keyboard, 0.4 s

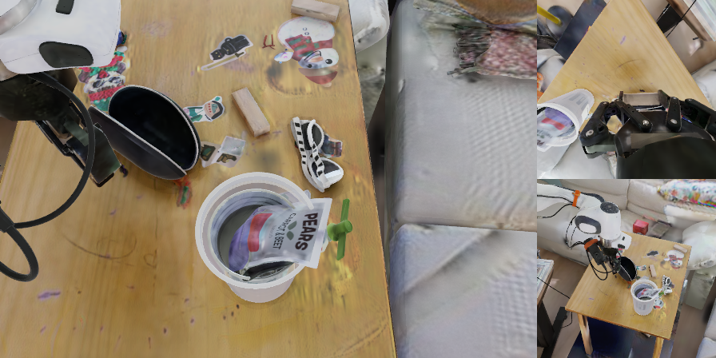R -200 410 240, -3 100 -1, -75 -2 67, 75. Camera 535, 0 89 46, 100 0 0

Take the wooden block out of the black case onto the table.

> a21 f67 s40 x39
